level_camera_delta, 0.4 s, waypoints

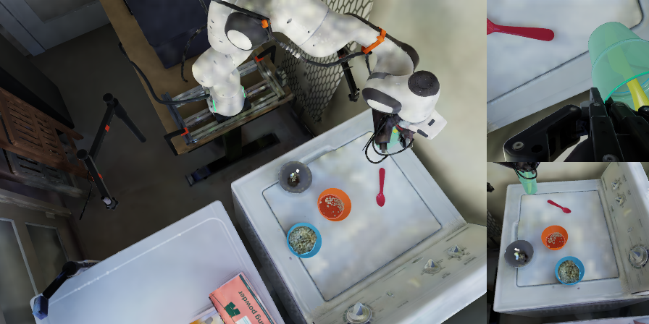R 527 982 392, 29 96 -3, 4 2 100, 5. Camera 1158, 0 95 30, 100 0 0

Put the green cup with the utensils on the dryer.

R419456461501511500495
